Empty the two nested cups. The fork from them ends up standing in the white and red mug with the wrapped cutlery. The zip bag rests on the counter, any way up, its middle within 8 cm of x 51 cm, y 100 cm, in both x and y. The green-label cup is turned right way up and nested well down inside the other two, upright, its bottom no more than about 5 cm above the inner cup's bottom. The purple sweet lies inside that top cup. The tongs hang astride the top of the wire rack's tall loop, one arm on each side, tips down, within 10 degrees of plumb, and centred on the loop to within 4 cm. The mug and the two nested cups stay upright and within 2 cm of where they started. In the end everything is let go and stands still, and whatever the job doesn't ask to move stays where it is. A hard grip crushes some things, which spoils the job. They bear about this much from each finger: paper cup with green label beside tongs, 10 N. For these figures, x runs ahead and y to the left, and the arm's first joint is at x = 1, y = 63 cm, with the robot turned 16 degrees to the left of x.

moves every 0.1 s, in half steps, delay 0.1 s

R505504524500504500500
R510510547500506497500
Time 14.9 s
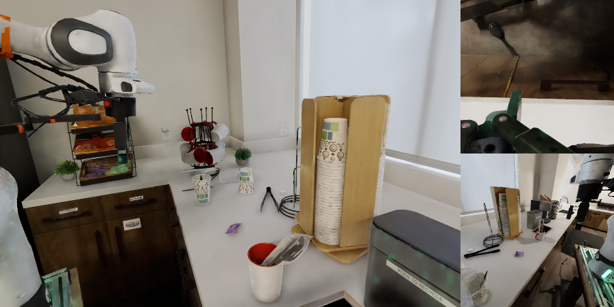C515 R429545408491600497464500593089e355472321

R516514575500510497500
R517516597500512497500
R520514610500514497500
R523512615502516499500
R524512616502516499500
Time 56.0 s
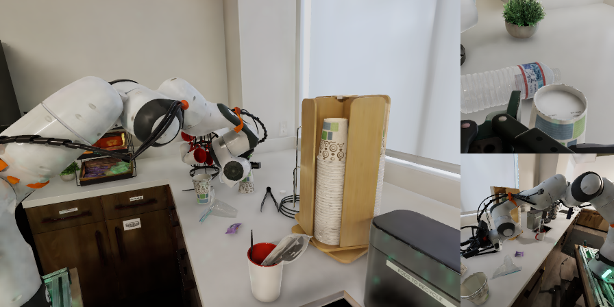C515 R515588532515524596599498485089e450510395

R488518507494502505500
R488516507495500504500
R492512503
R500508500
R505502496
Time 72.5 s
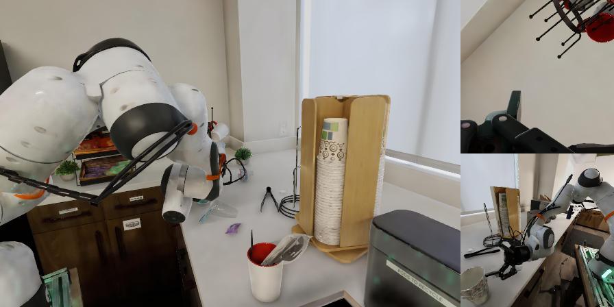C515 R457565502503470595433571524089e463502354

R506500501
R506502501
R504502502
hold
hold
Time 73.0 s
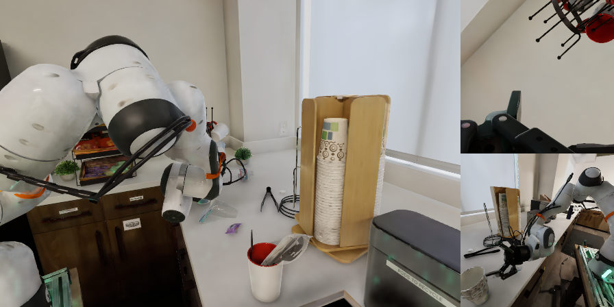C515 R457565502503471596432570524089e463501354

R502500499501498492500
R504500495502494483500
R506498491503490468500
R509498486503486453500
R514498482502486446500
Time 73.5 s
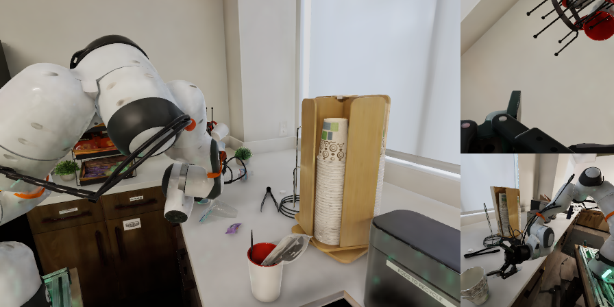C515 R457565501498470595438575522089e462500354

R514496482501484442500
R511496482502484439500
R508498481502482439500
R508500481503482438500
R507502482503482438500
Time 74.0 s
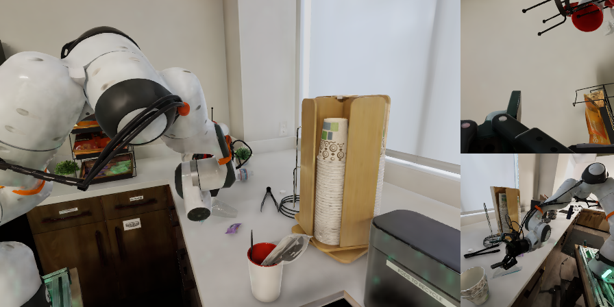C515 R460564497480473594463591518089e459495353

R507502482503482438500
R505504484503482438500
R505504484502480439500
R502504483502480439500
R502506483502480439500
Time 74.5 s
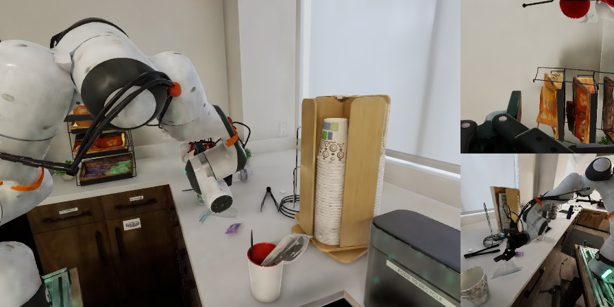C515 R462563494463483591495599516089e455490354

R504506482503480438500
R504508482503480440500
R506508481503480440500
R507510480503480440500
R506512478503480440500
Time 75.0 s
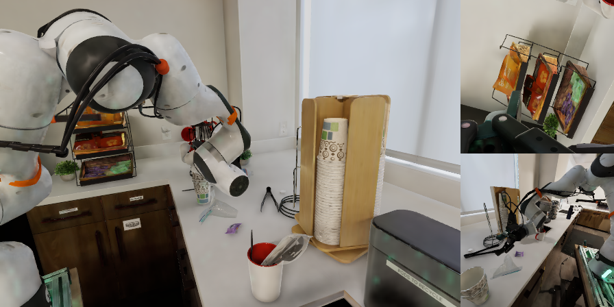C515 R463562491451497587526595518089e451485355

R508514477503478440500
R509516476503478440500
R511518474506476441500
R514522475506474441500
R514526472507472442500
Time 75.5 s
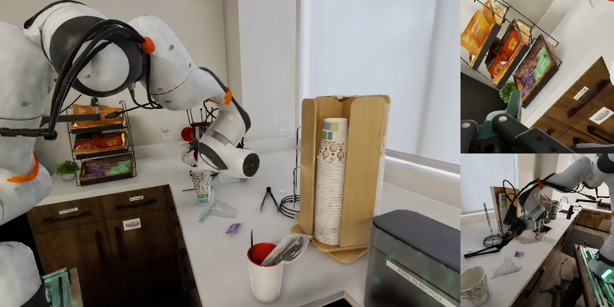C515 R465563487443514581554580525089e446481356

R516528471508470444500
R517528470511470447500
R516530468510468450500
R515530466510466450500
R517530465510466450500
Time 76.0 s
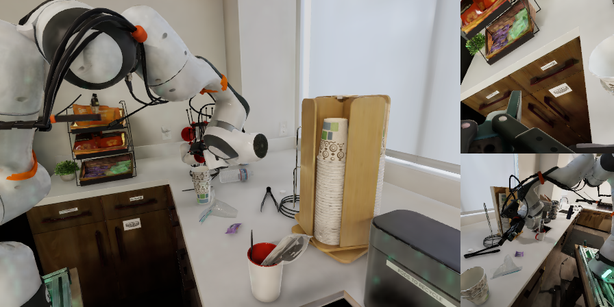C515 R468565482438531572572558537089e444479357

R515528464511464452500
R515528464511464452500
R514528465511466454500
R512526466509468458500
R510526467508472464500
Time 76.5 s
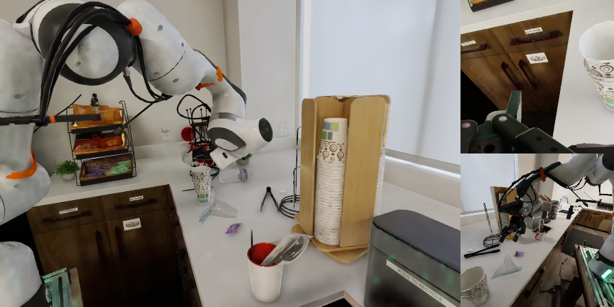C515 R471568478438545564578534553089e442478358

R510526470506474468500
R511526472504476469500
R512528473504476469500
R512526476505480474500
R508524481503484480500
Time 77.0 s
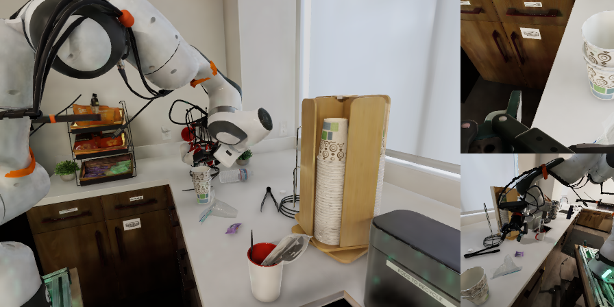C515 R472569475440554559576518562089e440476358

R505524484502488489500
R504524485500490493500
R503526488501492494500
R503524488499492496500
R503524488499492496500
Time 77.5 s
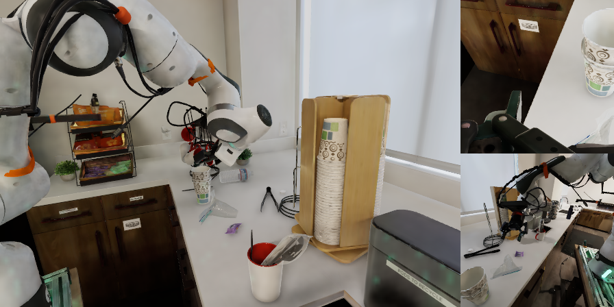C515 R473569474440556557575515564089e439475358

R503520490500494497500
R501514494
R499508498
R498506501
hold
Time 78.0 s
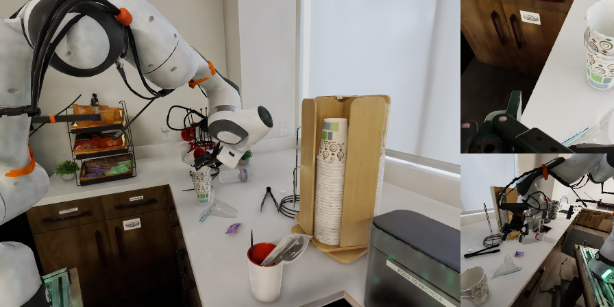C515 R473572472440558556574513566089e439476359

hold
hold
R501496502
R501494502
R501494502
R501494502
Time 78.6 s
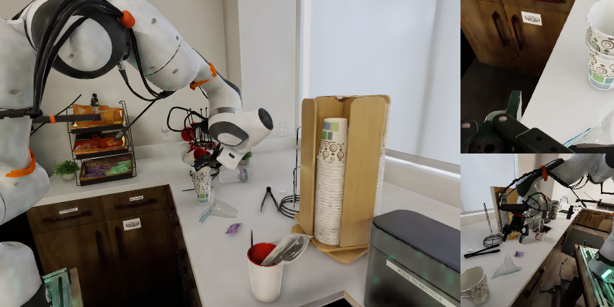C515 R473572472440557556574513566089e440476358

R500496500
hold
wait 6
R504504492502492486500
R510508483505484474500
R515512476506478461500
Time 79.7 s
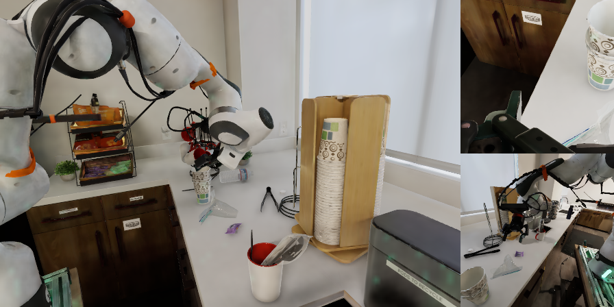C515 R474572472440558554572510569089e440476359

R517512472508476454500
R520514470509476448500
R519516468508474447500
R517520462507474445500
R515522459505474444500
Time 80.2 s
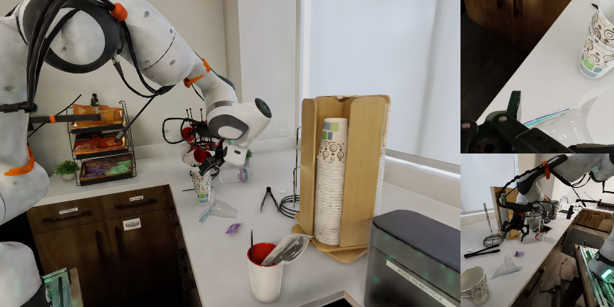C515 R477574469447569549559488580089e436474359

R513524458505474444500
R514526455505474444500
R514530455505472446500
R515532454505470446500
R515534454503468448500
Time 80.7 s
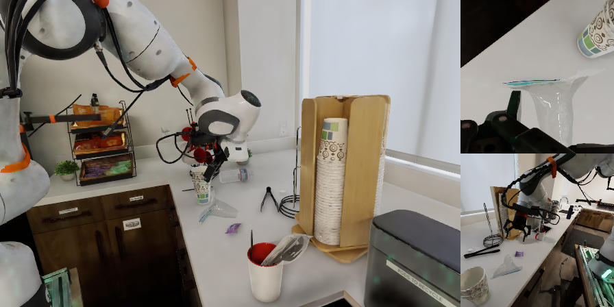C515 R480577464461580546537468587089e430470359

R514536455502466449500
R515538456500464450500
R513538458499464451500
R515538459499464451495
R515536459499462451495
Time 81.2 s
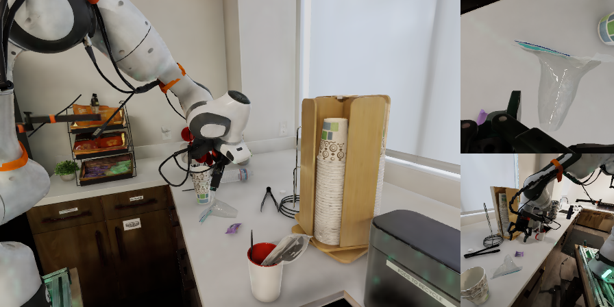C515 R483584459474588540506460591087e427468359

R515536459499462451500
R515534459499462451500
R515534459499462451500
R513534458499462451500
R513534458499462451500
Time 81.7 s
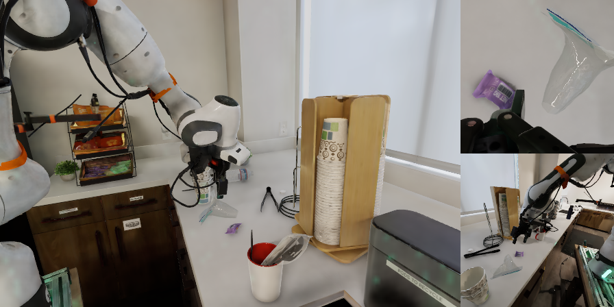C515 R486590456488592537474461589084e425467359

R515532456499460451500
R515532456499460451495
R517530455499460451495
R515530456499460451495
R515530459499460451500
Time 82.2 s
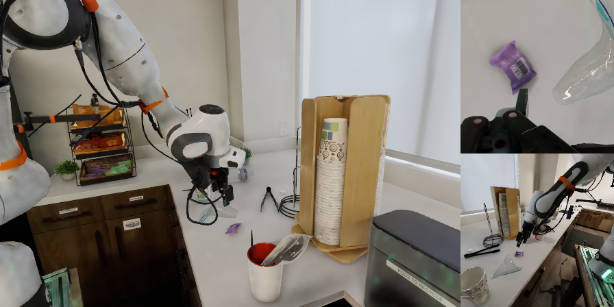C515 R489596451503593537445471578079e425467359

R514530462500460453500
R514530465499464456500
R510524473501472464500
R509522476500476470500
R509518476501478472500
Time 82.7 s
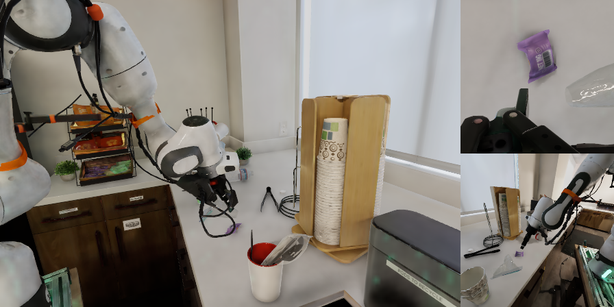C515 R491601447516591539425486565078e427468359

R512518476500478473500
R510516477501480474500
R510516477501480474500
R510516480501480474500
R505512484500484480500
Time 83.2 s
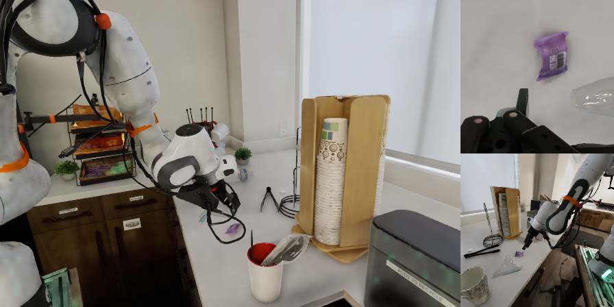C515 R493604444522588541417495555078e430470358

R503508488500490487500
R501502492500494490500
R501498492500496490500
R503498490500496490500
R503498490501498492500
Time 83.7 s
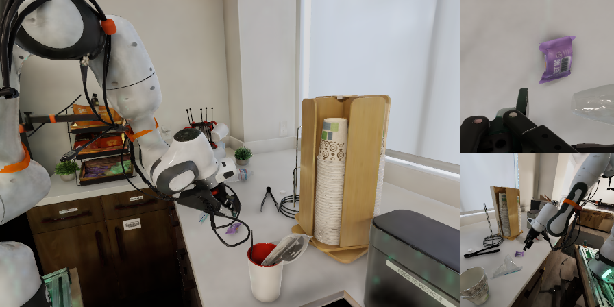C515 R493605444524588542415498552078e431470358

R501500492500498493500
R500500493
R499500496
hold
hold
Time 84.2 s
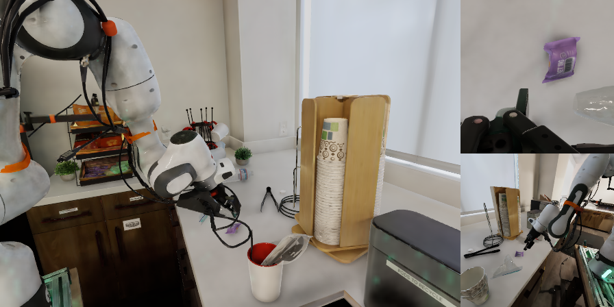C515 R493605443526587542414500551078e431470358

hold
hold
hold
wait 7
R503520508501500502495
R510542517501502502495
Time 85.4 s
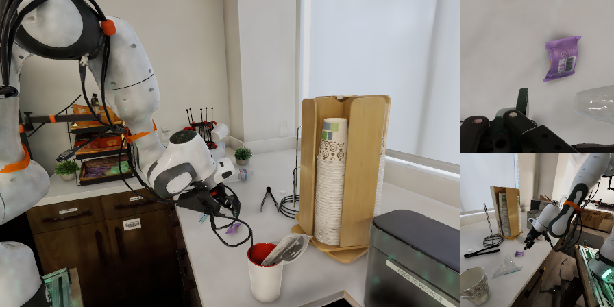C515 R493605443526587542414501551076e432471360

R517566530501502502494
R523584545
R523578545
R525578541
R527576532
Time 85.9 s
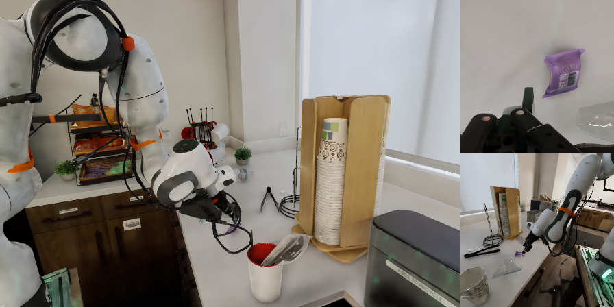C515 R494614446526587541414501552070e437476366

R526574528
R522572526
R520558523
R514542519
R514528515
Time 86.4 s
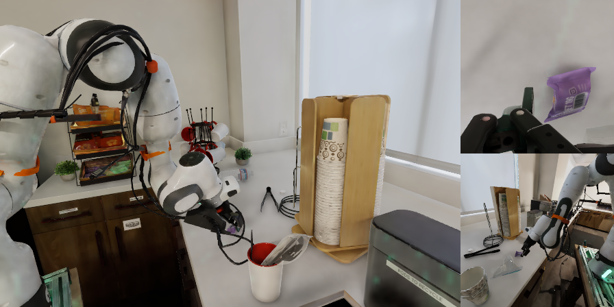C515 R496623448526587542414501551070e443482370

R512520513
R511518512
R510518510
R507518510503502500460
R505514506503500500460
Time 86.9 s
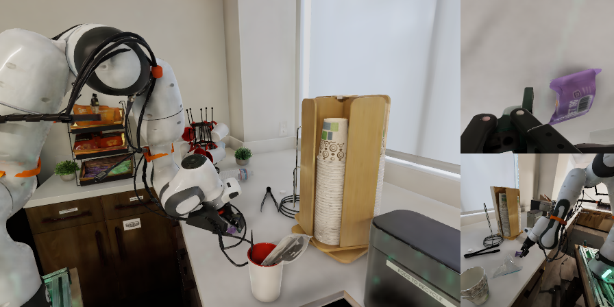C515 R497624449526587542415501552067e445484371

R502508503500500500460
R501502502500500500460
R500496500500500500460
R496498501500500500460
R494498499500500500460
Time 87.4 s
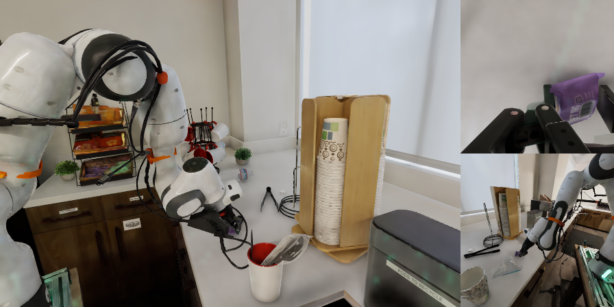C515 R498626450527587542415501552040e447486371

R494498499500500500460
R496498498
R496498498
R496498498
R496498498
R496472498
R496446498
R496400501500502503490
R493362498496504505490
R482340503492512513490
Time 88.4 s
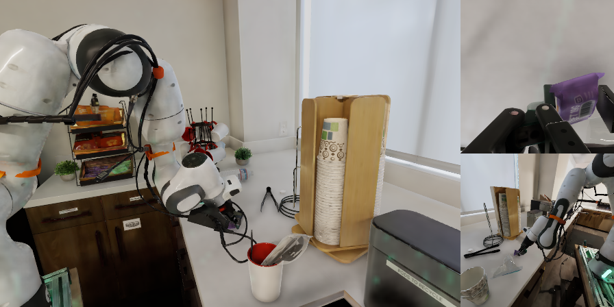C515 R499617453527586544414500552040e441481370

R472330509487520520490
R455350523485530526490
R450370540483538530490
R451396551482542533490
R459420553481544534490
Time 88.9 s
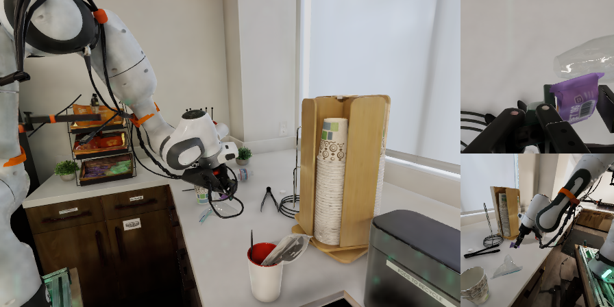C515 R491592462519592535424491564040e421468369

R471436549479546536490
R480444550477546537490
R482446553476546535490
R485446556476546535490
R485454564477546532490
